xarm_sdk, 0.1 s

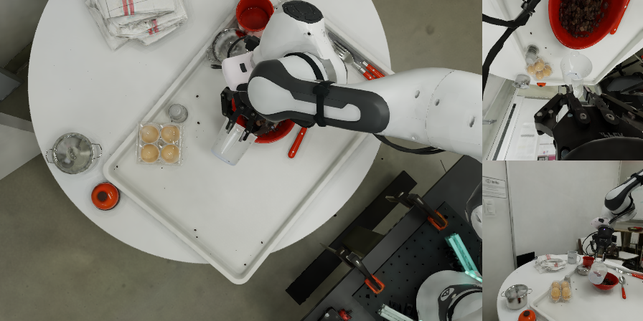R 591 58 205, -12 61 -79, -98 -19 1, 24. Camera 511 130 1393, 3 -3 -100, -72 -69 0
arm.set_servo_cartesian([591.0, 57.7, 204.7, 179.5, 38.1, -79.5])
arm.set_gripper_position(245)

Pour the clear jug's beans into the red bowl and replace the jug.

arm.set_servo_cartesian([570.2, 79.7, 206.1, 179.8, 22.2, -77.4])
arm.set_gripper_position(0)
